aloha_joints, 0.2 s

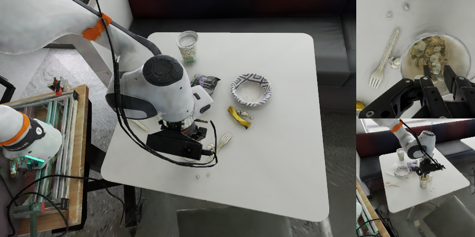R joints -3 21 -9 -126 8 147 -85, 544 -114 109, 0 0 -100, -92 40 1, 25. Camera 587 -370 733, -8 47 -88, 97 -14 -17
[-0.044, 0.366, -0.156, -2.194, 0.132, 2.565, -1.482, 0.28]

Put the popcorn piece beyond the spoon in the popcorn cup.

[-0.055, 0.377, -0.152, -2.186, 0.134, 2.567, -1.513, 0.28]
